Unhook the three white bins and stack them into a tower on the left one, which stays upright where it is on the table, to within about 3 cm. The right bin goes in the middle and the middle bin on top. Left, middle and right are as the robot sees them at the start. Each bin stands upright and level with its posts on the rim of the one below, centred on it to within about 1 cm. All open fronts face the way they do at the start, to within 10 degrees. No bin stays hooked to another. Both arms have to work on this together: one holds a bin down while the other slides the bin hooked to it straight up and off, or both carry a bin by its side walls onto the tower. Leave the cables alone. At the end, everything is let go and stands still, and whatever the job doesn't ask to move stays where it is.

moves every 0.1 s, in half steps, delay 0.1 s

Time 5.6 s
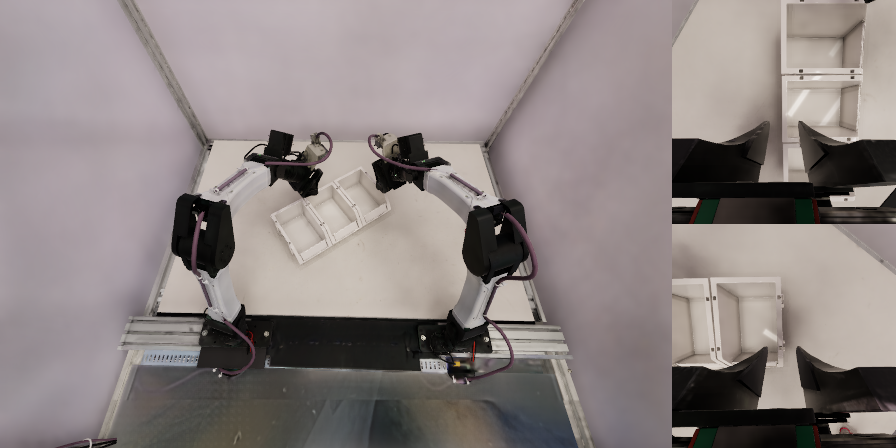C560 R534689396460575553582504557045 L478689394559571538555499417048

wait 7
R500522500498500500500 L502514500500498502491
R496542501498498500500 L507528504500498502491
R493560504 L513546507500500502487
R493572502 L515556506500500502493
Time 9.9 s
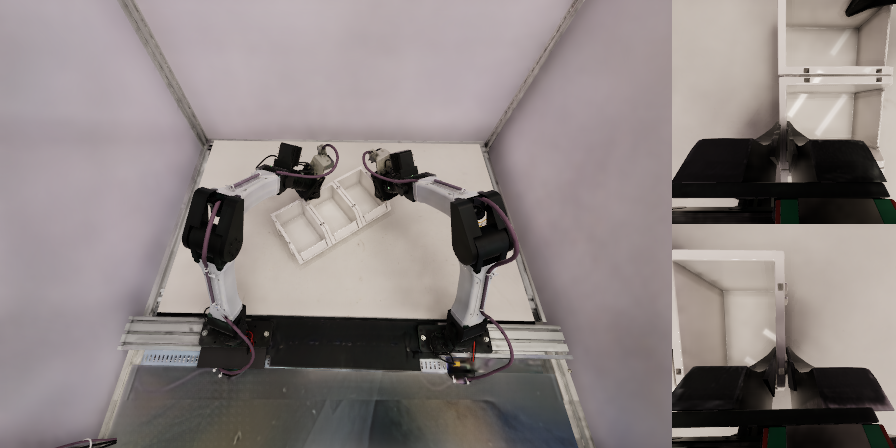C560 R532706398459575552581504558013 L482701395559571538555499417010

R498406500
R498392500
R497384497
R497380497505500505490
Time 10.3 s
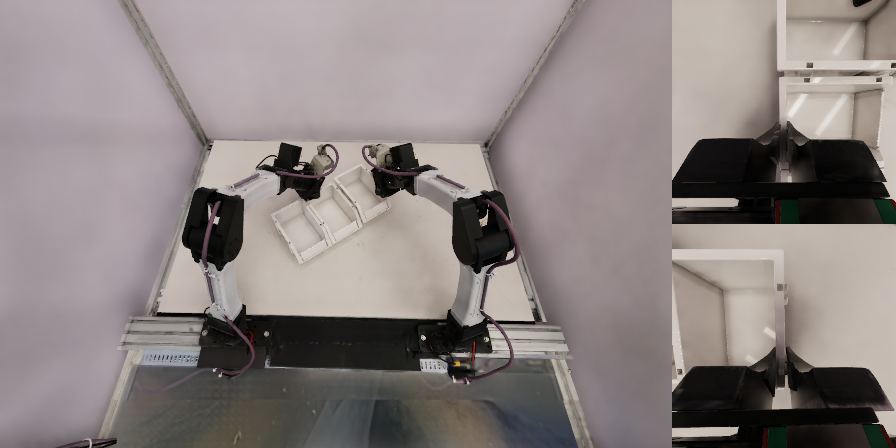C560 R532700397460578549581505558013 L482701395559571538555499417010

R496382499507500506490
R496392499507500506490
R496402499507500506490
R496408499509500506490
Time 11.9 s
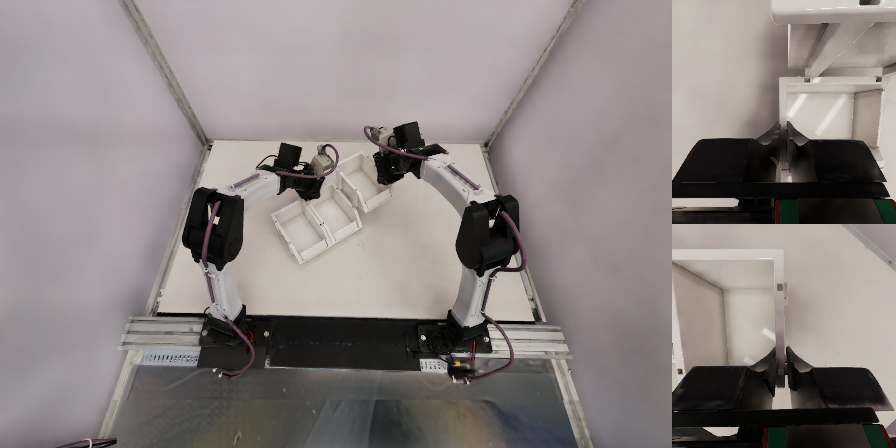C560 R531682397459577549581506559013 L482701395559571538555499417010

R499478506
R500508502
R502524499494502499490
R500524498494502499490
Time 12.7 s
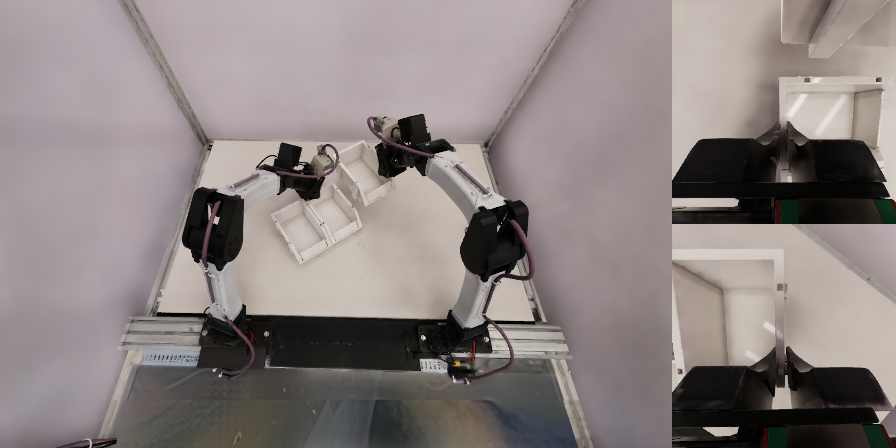C560 R531676398457574553581505559013 L482701395559572538555499417010

R502520500
R502514499
R502508499
R502504499
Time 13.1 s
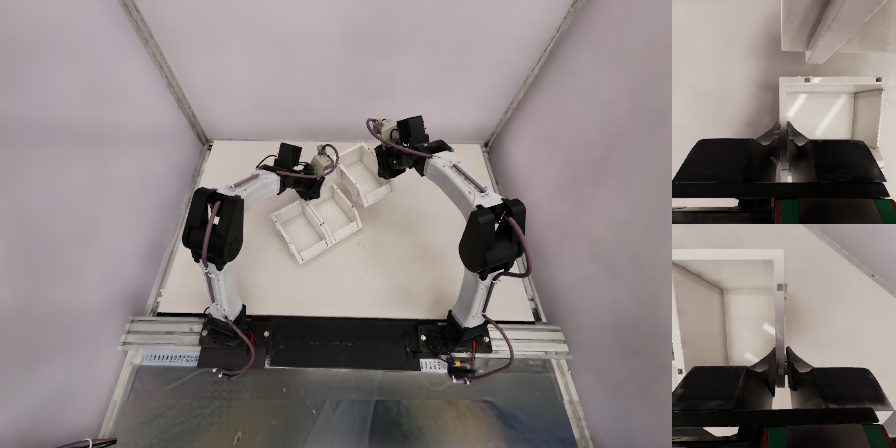C560 R531679398458575551581506558013 L482701395559572538555499417010

hold
hold
hold
R500496502
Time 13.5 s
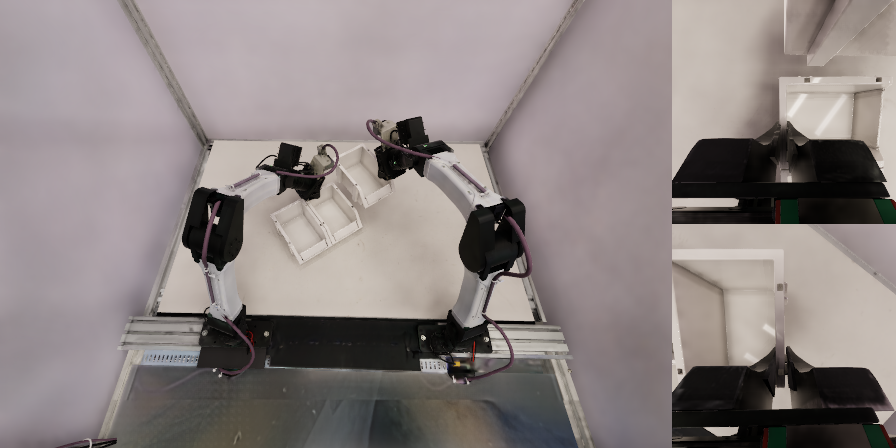C560 R531679397458575551581505558013 L482701395559572538555499417010

hold
hold
L500498502500500500536
R500496502 L500498502500500500536
L500498502500500500530
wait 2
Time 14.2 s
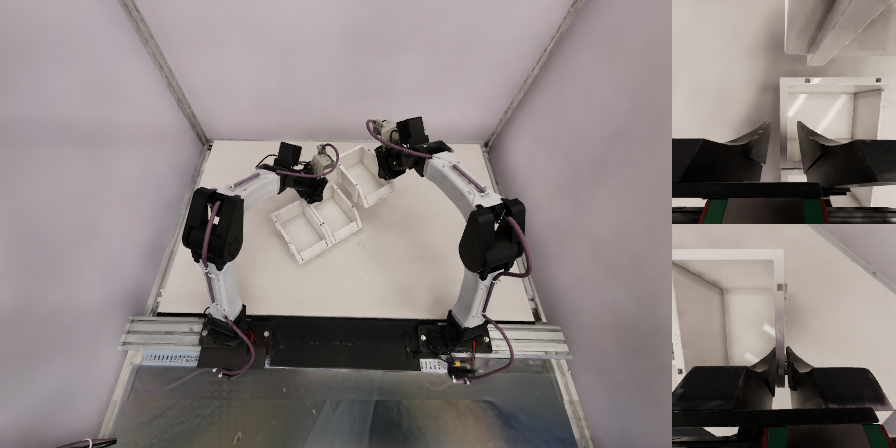C560 R531679397458575551581505558013 L482700395558572538555499417044

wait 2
R485494492 L489480493
R473490483 L481458487
R467488477 L469434476
R460486471 L460408469
R460482471 L455398466507502498500
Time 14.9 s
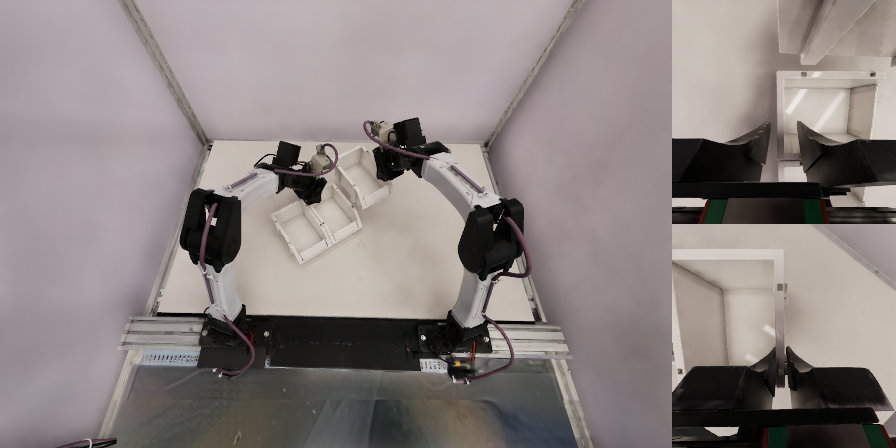C560 R528680396459576550581506558013 L479696392557573537556498417044

R453478466 L452412453505504497500
R446472460 L450436438500506498500
R438470452504500501490 L447456425497506497500
R453466464 L461486435492506498500
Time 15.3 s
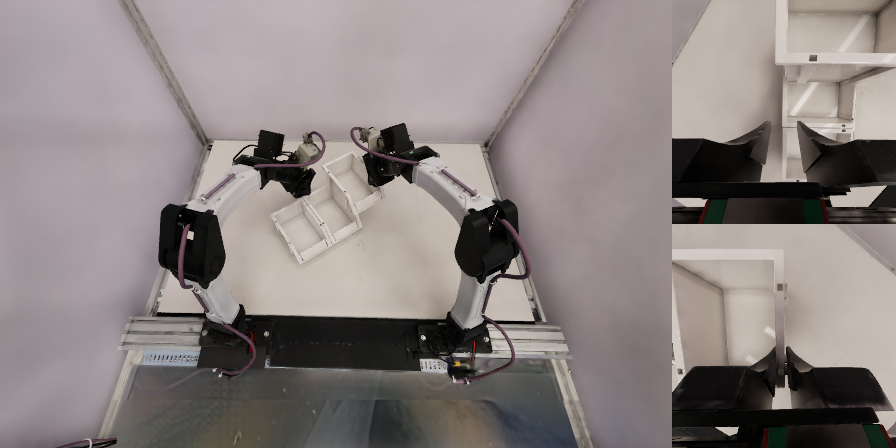C560 R520681390459577549581506559013 L471681388558570542557503418044

R451468463 L460496428490506500500
R451470459504504501490 L461498426490508500500
R440472450504506499490 L450496413490506500500
R448472454 L458492428492506498500
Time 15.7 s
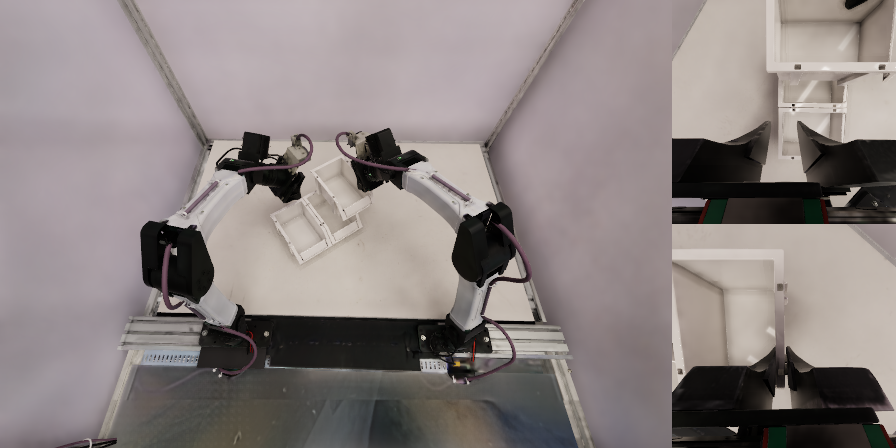C560 R513681386459577549581505559013 L465678381557571541557502418044

R448474454 L460488428495506497500
R453476455 L461492424495508497500
R446476452502506500490 L452498412490506498500
R457478458 L465500427490506498500
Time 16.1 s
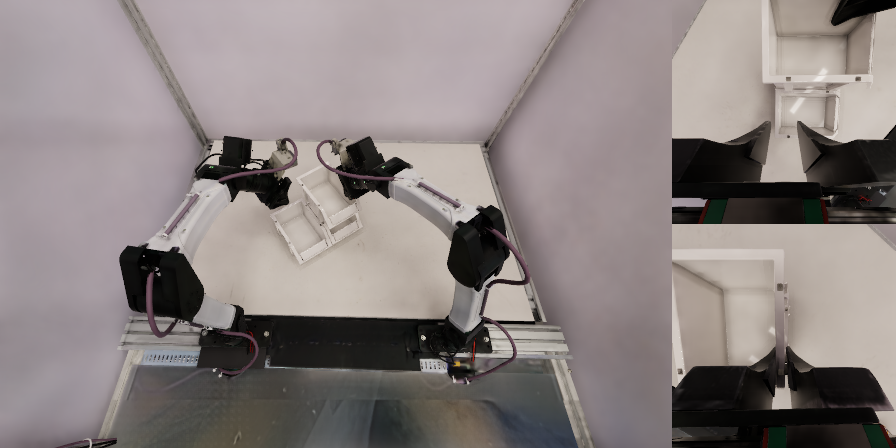C560 R502681379459577549580505559013 L456673371557571542558503418044

R451480457 L468496430492508498500
R457482465 L474502432490510498500
R459484467504506499490 L468506430488508497500
R458484469 L471506433489508495500
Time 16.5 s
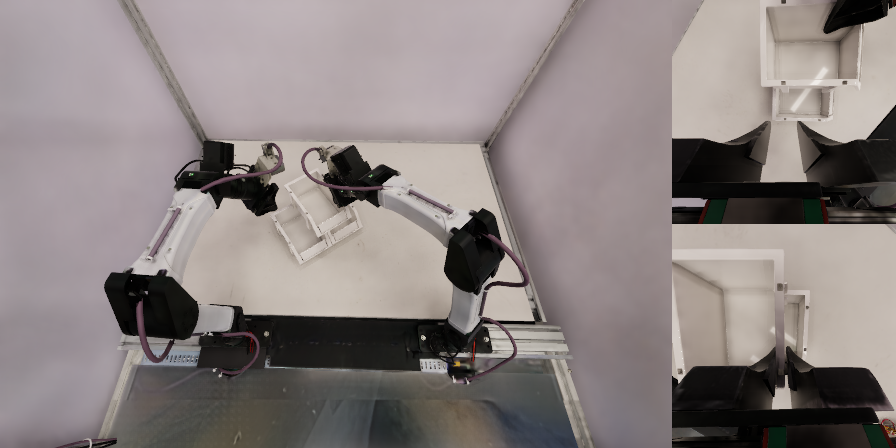C560 R494681372459577548580505560013 L450668365556571543558504418044

R465486477 L482508442489508495500
R475488485502506499490 L488514448489508495500
R481490493502506499490 L495516453489508495500
R483494494 L496516458489508495500
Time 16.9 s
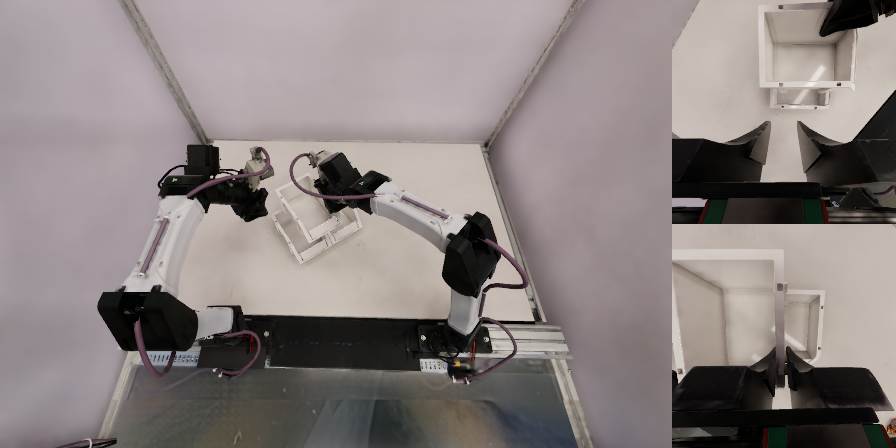C560 R489680369458577549580505560013 L446666359556571542557504418044

R484498492 L497516462491506494500
R482498489 L497516464491506494500
R482496489 L496514466491506494500
R482494491 L498512467491506494500
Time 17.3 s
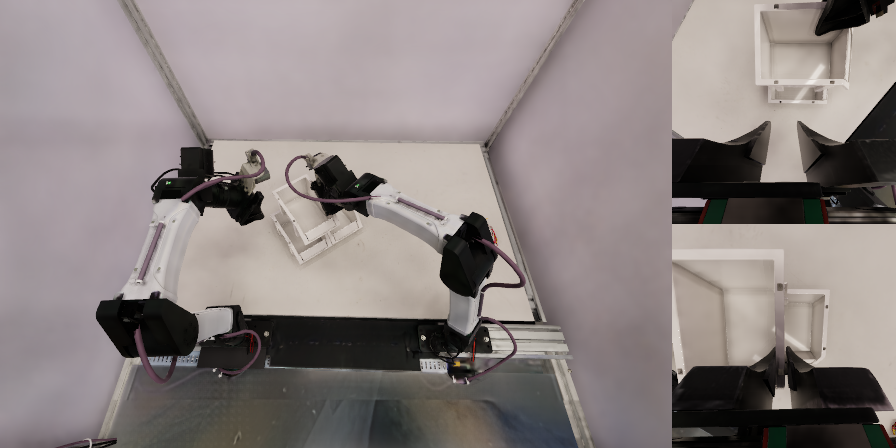C560 R487681367459577549580505559013 L444665357556571542557504418044

R487492495 L503514472491506494500
R492492498 L506514477493506494500
R496492501 L509514480493506494500
R498492501 L509514482493506494500
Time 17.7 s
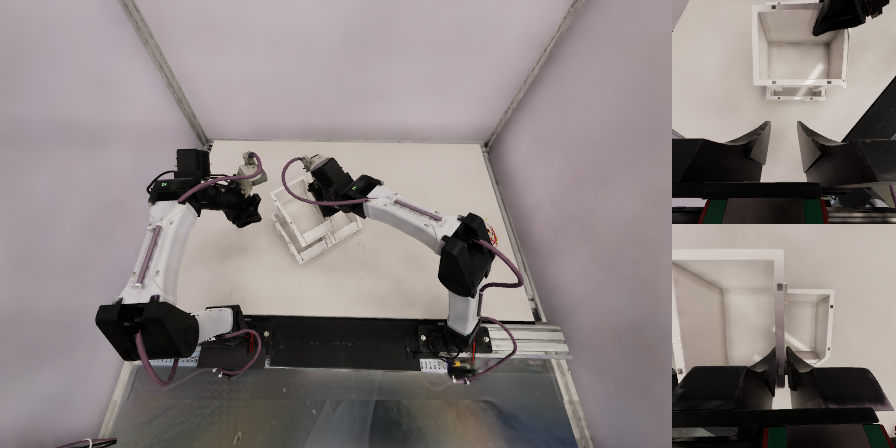C560 R485681366459577549581505559013 L443665355556572541556503417044

R498492501 L508514484493504494500
R498492500 L510514484494504492500
R499496498 L508514485493504494500
L505510489495502495500
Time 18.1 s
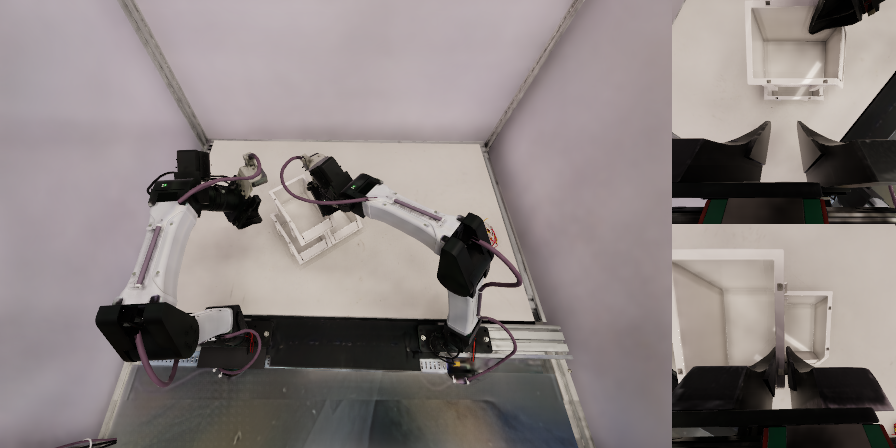C560 R485679366460576550581504558013 L444667354558571539555500417044

L503506495
hold
hold
hold
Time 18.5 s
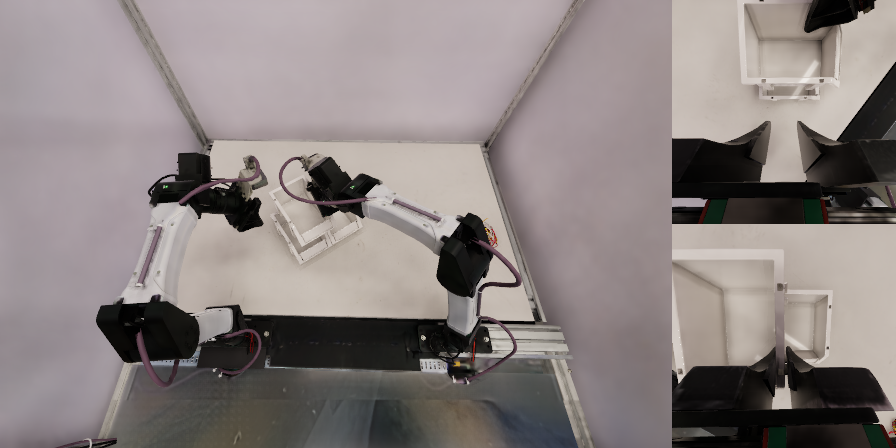C560 R485680366461577550581504558013 L444668353559571537555498416044

L499498504
L499498504
L499498504
L499498504
L499498504
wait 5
R486500490
R473498483
R471500483
R476508482
R487518486
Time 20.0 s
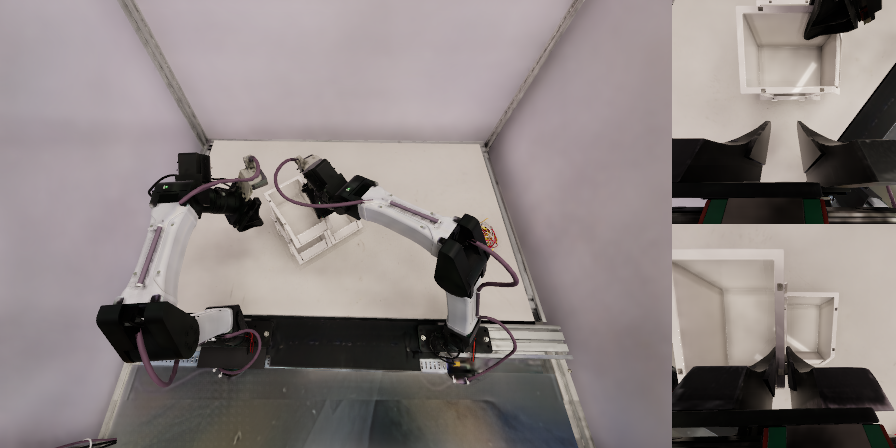C560 R481679364459576550580505560013 L444667353559571538555499416044

R495524495
R500528498
R500532498
R502532499
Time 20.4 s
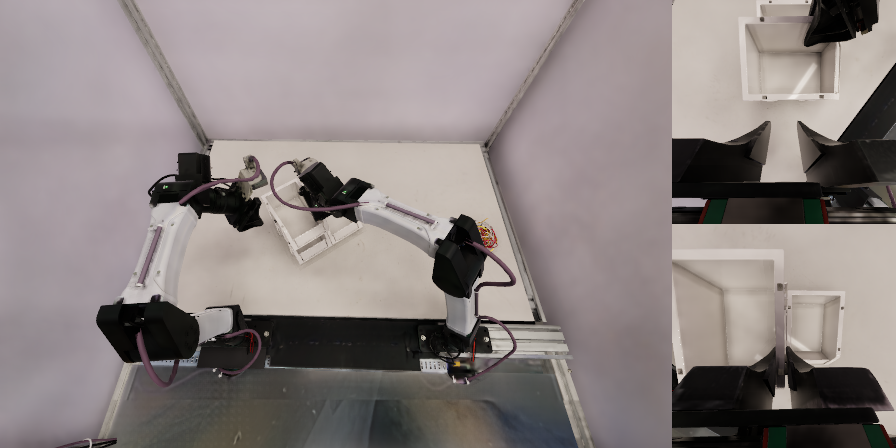C560 R480680363459576550581505559013 L444667353559571538555499416044

R502536499
R503536497
R503536497
R503532497
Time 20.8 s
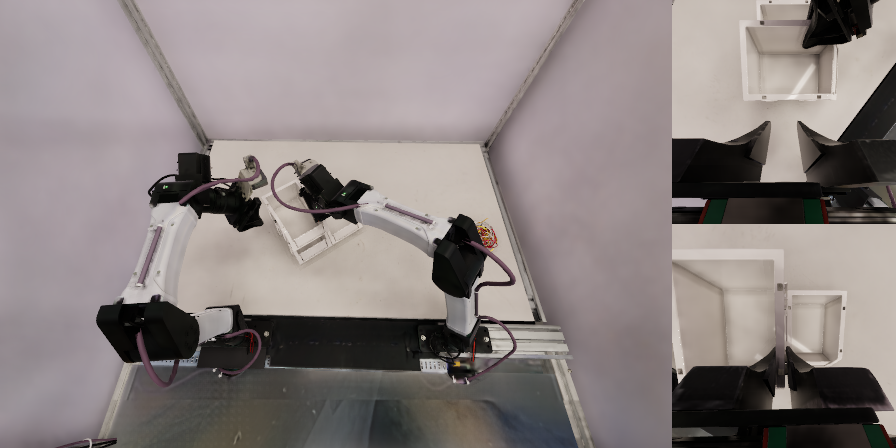C560 R480682363459576550581505559013 L444667353559571538555499416044

R505528497
R503524497
R505522497
R505524495
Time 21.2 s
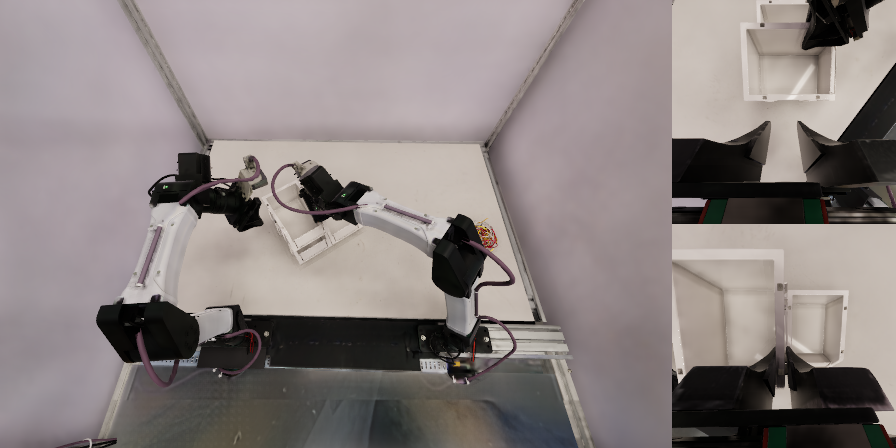C560 R480683363459576550581505559013 L444667353559571538555499416044

R505524495
R505520495
R502512499
hold
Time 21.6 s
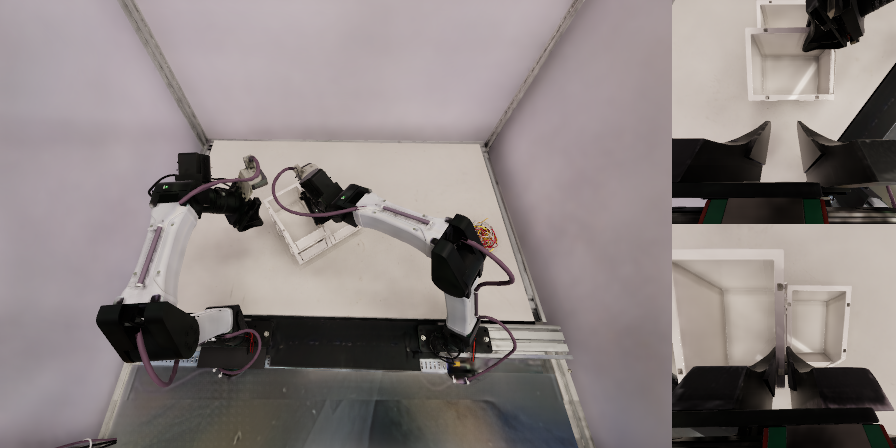C560 R480686363460577550581504559013 L444667353559571538555499416044

hold
hold
hold
hold
